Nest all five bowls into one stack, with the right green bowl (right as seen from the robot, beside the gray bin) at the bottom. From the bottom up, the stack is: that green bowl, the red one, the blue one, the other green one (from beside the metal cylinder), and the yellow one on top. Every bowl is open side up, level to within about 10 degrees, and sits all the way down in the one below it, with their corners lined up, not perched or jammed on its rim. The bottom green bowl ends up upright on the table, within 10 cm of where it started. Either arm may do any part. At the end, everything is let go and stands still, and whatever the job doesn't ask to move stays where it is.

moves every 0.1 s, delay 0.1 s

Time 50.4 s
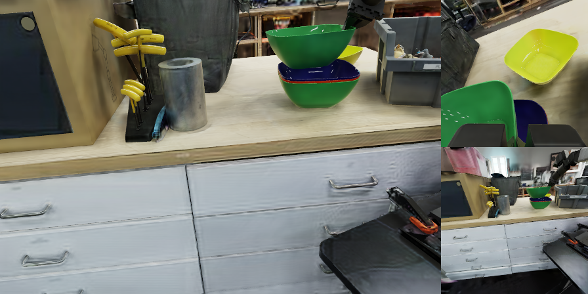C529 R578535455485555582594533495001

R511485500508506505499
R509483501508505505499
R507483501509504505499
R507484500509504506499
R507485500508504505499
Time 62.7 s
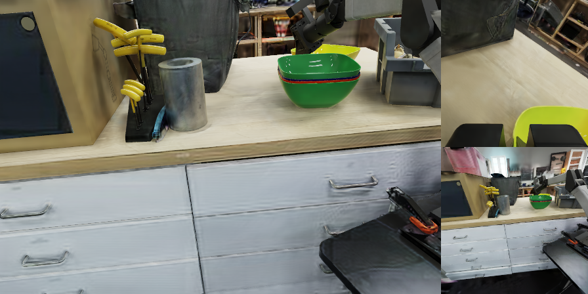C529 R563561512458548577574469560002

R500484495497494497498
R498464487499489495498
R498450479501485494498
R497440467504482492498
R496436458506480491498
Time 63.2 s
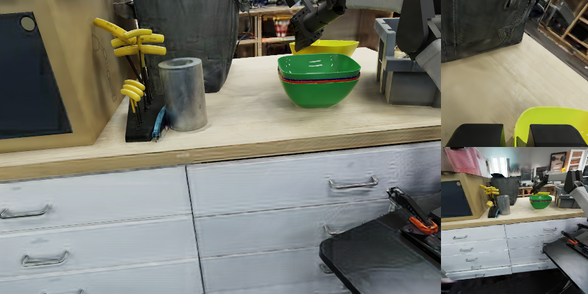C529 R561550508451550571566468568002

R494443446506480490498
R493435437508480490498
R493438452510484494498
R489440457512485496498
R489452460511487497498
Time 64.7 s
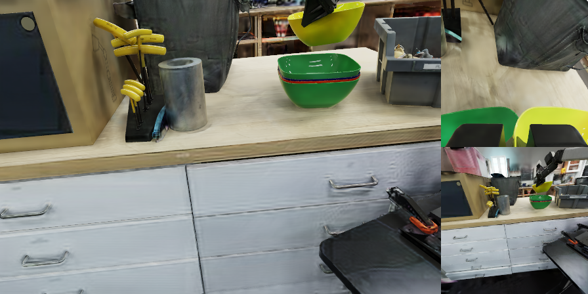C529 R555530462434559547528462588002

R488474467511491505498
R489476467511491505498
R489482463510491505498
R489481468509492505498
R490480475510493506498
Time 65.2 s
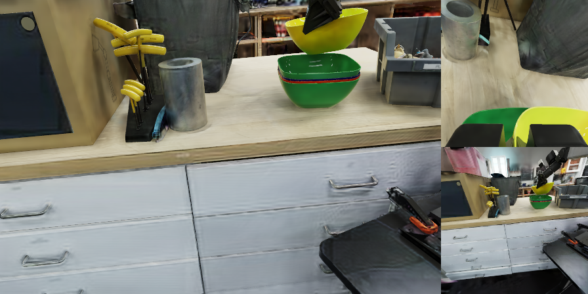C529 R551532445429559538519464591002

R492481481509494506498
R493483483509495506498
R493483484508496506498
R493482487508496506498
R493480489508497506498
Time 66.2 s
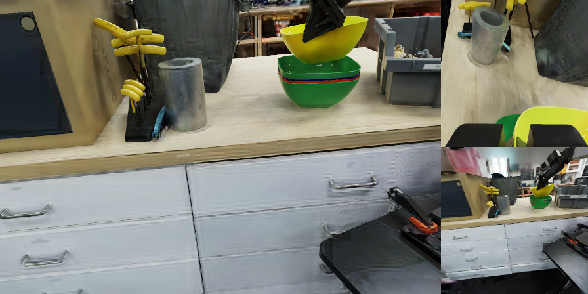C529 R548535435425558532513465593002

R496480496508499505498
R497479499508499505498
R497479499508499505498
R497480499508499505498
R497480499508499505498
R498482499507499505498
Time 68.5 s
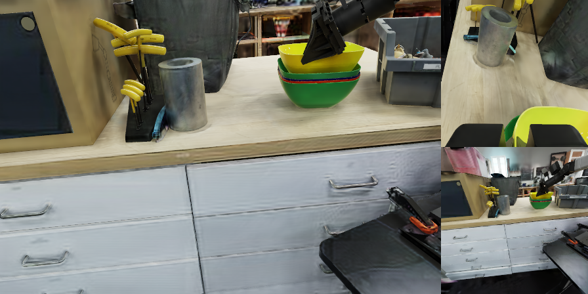C529 R547546433418548531515465593002

R501503503502500503498
R501504503
R501504503
R502503503
R502503503
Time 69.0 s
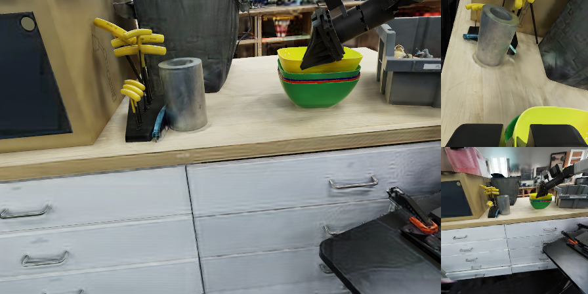C529 R547549433417546531515465592002

R501500503
R502498502
R502496503
R502496502
R502497502
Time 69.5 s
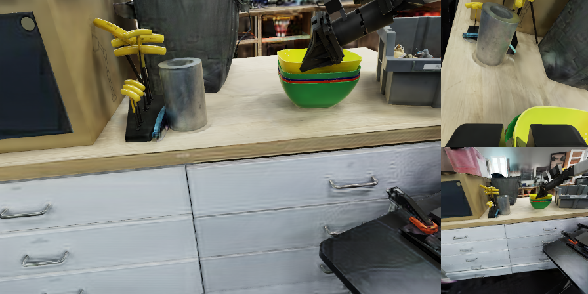C529 R547550433417545532515464592002

R502497502
R502498501
hold
hold
hold
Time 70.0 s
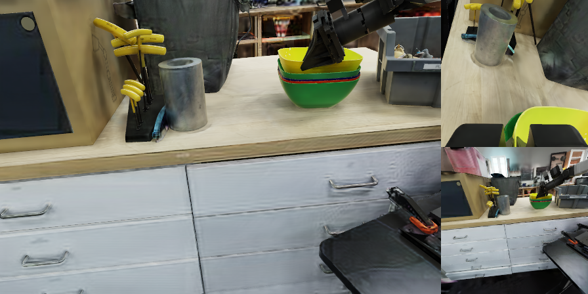C529 R548549433416544532516464592002

hold
hold
R500501500500500500514
R500501500500500500513
R500501500500500500512
R501503500
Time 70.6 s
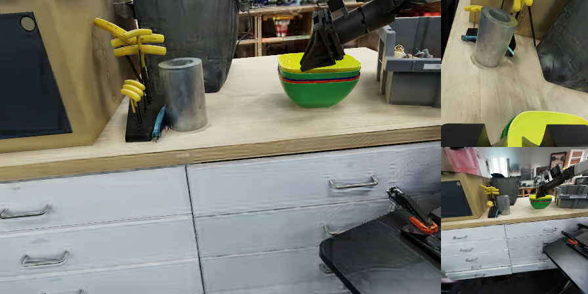C529 R547548433416543532516463591016

R501504500
R501504500
R501504500
R506497497
R510491493
R515483489
R517477487
R519469481
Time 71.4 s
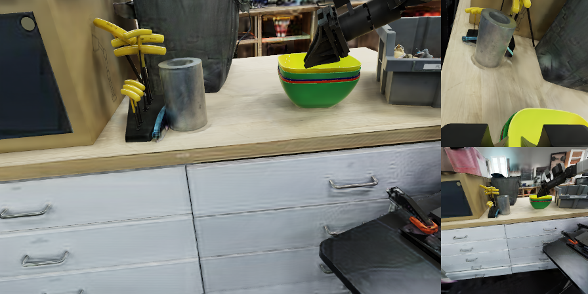C529 R550546432416543533517463591016

R519464476
R520460469498498499524
R521459465497497499524
R514475472495497498514
R508491481494497497500
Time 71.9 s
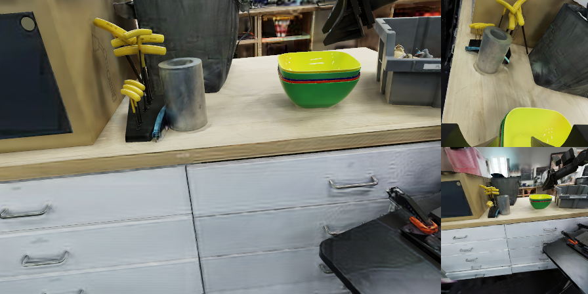C529 R558527425416540536519459589041

R502506488493498497500
R501511491493498497500
R500508494495498498500
R500507495496498498500
R499505496497499498500
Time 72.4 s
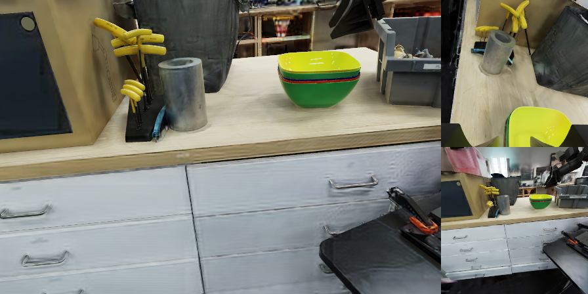C529 R559528422416543533517462591041

R499503498
hold
R500497501
R500496502
R500497502
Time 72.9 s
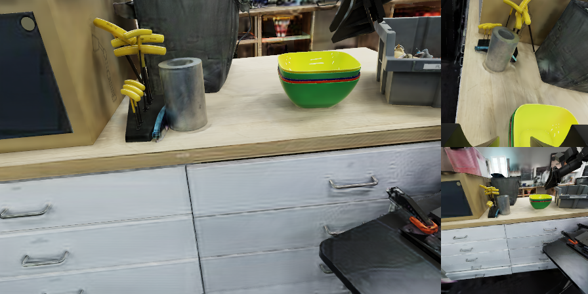C529 R559529422416544532516464592041

R500499501
hold
hold
hold
hold
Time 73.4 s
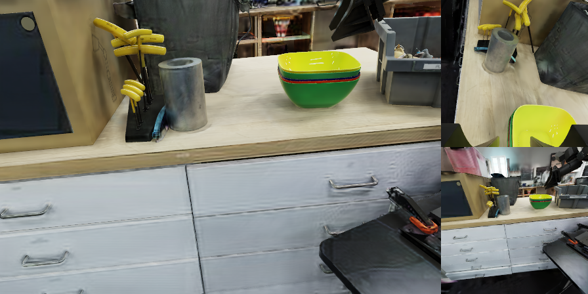C529 R559529422416544532516464592041

hold
hold
hold
hold
hold
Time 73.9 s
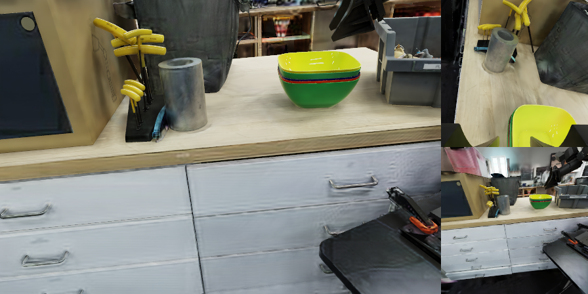C529 R559529422416544533516463592041

hold
hold
hold
hold
hold
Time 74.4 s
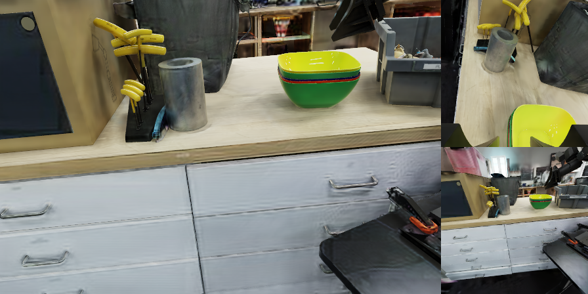C529 R559529422417544533516463592041

done
